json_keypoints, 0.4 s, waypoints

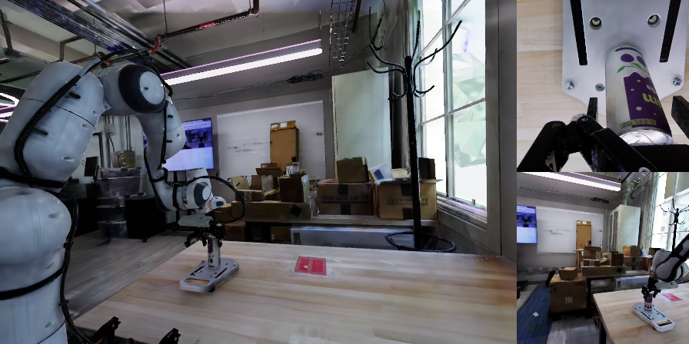R 603 -10 126, 23 -1 -97, 3 100 0, 72. Camera -210 -496 470, 95 30 -4, 30 -95 -6
{"arm": {"points": [575.8, -8.7, 242.8, 602.1, -56.0, 126.2, 604.4, 36.0, 125.8]}}

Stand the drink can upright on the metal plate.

{"arm": {"points": [579.3, -9.3, 247.5, 606.6, -64.8, 131.5, 609.3, 42.6, 130.5]}}
